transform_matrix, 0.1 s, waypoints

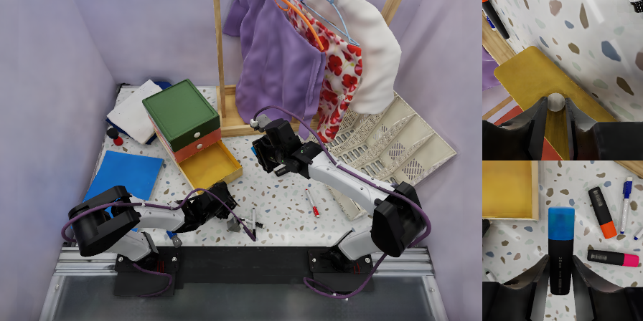R 301 -61 151, 56 41 -72, 58 -82 -1, 27. L 239 74 45, 61 -44 -65, -39 55 -74, 22. Camera -167 11 968, 49 0 -87, 0 -100 0
right matrix: 0.592 0.577 0.562 0.301 0.410 -0.816 0.406 -0.061 0.694 -0.010 -0.720 0.151; gripper: 0.027
left matrix: -0.687 -0.388 0.614 0.239 -0.707 0.550 -0.444 0.074 -0.166 -0.739 -0.653 0.045; gripper: 0.022

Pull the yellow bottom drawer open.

right matrix: 0.590 0.582 0.559 0.301 0.416 -0.813 0.408 -0.061 0.692 -0.008 -0.722 0.152; gripper: 0.000
left matrix: -0.683 -0.392 0.616 0.238 -0.710 0.552 -0.436 0.074 -0.169 -0.736 -0.656 0.043; gripper: 0.036
